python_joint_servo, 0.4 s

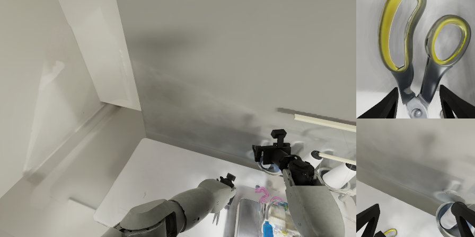R joints 6 -10 -5 108 -6 -42 9, 600 -295 352, 87 7 -50, 8 -100 0, 89. L joints 39 -1 -86 -41 72 39 -21, 525 -155 16, 21 -14 -97, -56 -83 0, 49. Torso joints -122. Base. Camera 155 60 975, 71 2 -71, 0 -100 -2
right.servo_j([0.112, -0.176, -0.092, 1.884, -0.107, -0.726, 0.151])
right.gripper.move(0.089)
left.servo_j([0.680, -0.022, -1.495, -0.713, 1.256, 0.686, -0.360])
left.gripper.move(0.049)
torso.move(-0.122)
base.move(0.000, 0.000, 0.000)

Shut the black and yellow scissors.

left.servo_j([0.693, -0.019, -1.518, -0.713, 1.290, 0.678, -0.368])
left.gripper.move(0.045)
